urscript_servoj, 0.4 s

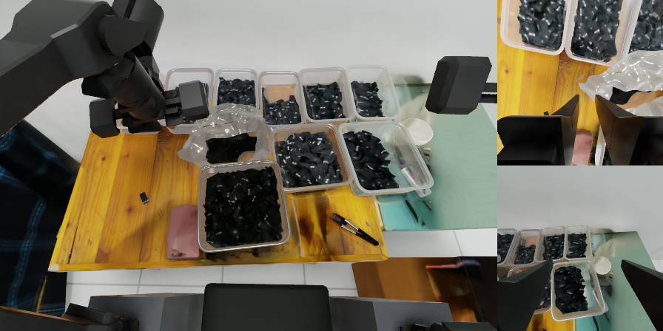R joints 0 70 73 -44 1 1, 350 -270 267, 75 -3 -66, -3 -100 1, 86. L joints -11 101 87 -64 -2 -23, 367 203 132, 22 0 -97, 21 -98 5, 20. Camera 87 35 531, 44 1 -90, 2 -100 0
servoj([-0.0079, 1.2196, 1.2716, -0.7727, 0.0215, 0.0141]) # right
rq_move(0) # right
servoj([-0.1875, 1.7561, 1.5235, -1.1183, -0.0407, -0.4039]) # left
rq_move(197) # left

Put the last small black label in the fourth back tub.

servoj([-0.0224, 1.6127, 1.2026, -1.1350, -0.0027, -0.5500]) # left
rq_move(194) # left
